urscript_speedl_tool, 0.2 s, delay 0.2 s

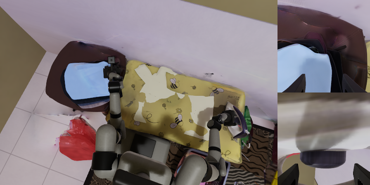R 673 1105 128, 88 47 -10, 7 7 99, 56. L -180 950 456, -18 61 77, 98 16 10, 38. Camera 1181, 0 96 28, 100 0 0

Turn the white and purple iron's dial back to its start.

speedl(in_tool([-0.030, -0.025, -0.170, -0.19, 0.37, 0.01]), a=5) # right
rq_move(98) # right
speedl(in_tool([0.000, 0.000, 0.000, 0.00, 0.00, 0.00]), a=5) # left
rq_move(145) # left
